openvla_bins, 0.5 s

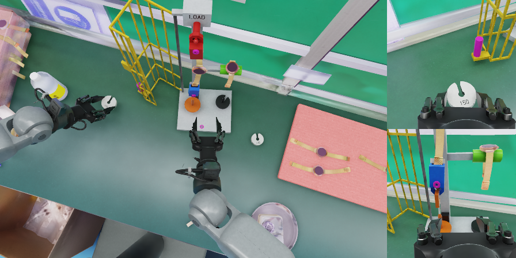R 42 -30 881, 0 -77 64, 100 1 0, 64. L -313 -96 994, 48 -33 82, 72 67 -16, 54. Camera 997, 0 -24 -97

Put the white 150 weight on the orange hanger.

163 148 141 112 126 126 185 166 150 114 129 128 125 36
